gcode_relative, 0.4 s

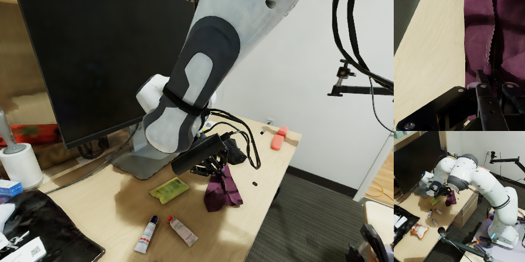R 509 -141 34, -46 -40 -80, 60 53 -60, 9. Camera 321 296 421, 49 -74 -46, -82 -57 5

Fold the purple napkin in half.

G91 G1 X0.6 Y0.1 Z0.3 A0.0 B0.0 C0.0 S0.0
